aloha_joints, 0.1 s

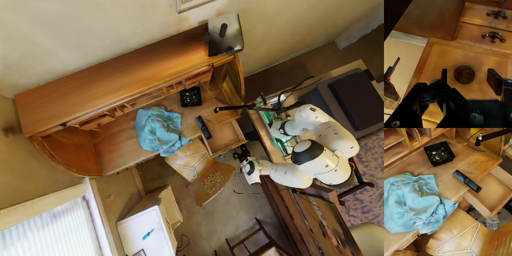R joints 27 44 -3 -132 -44 133 149, 333 29 -99, -21 -67 -71, 95 1 -30, 62. Camera 720 -140 1063, -6 -14 -99, -93 37 0
[0.464, 0.762, -0.060, -2.296, -0.761, 2.327, 2.592, 0.70]

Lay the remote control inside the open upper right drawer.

[0.409, 0.528, -0.045, -2.436, -0.759, 2.391, 2.482, 0.70]
